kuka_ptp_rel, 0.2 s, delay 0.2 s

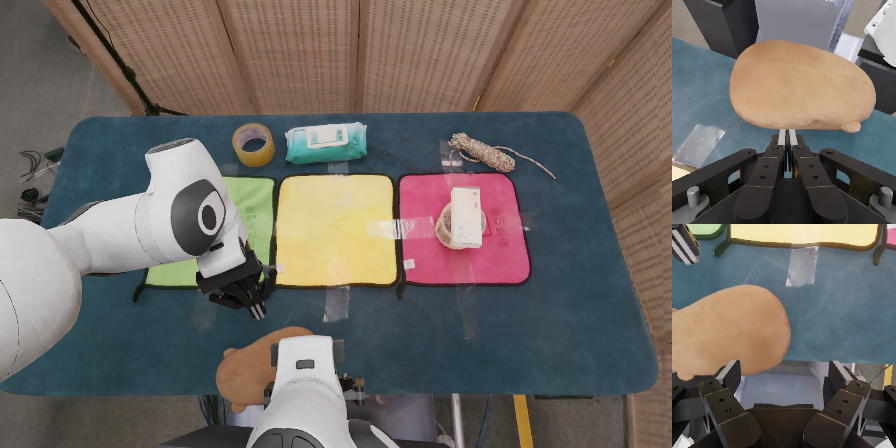R joints 39 -35 21 -171 5 144 1, 207 6 181, 19 0 -98, 12 -99 2, 78. L joints -5 3 -3 -142 -21 113 114, 323 133 132, -53 -27 -80, -46 89 0, 1. Camera 221 -30 829, 37 4 -93, 7 -100 -1

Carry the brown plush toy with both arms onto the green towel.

R: PTP_REL {A1 1.06, A2 1.44, A3 3.02, A4 0.25, A5 0.46, A6 1.37, A7 2.91}
R: GRIP(78.1)
L: GRIP(0.4)
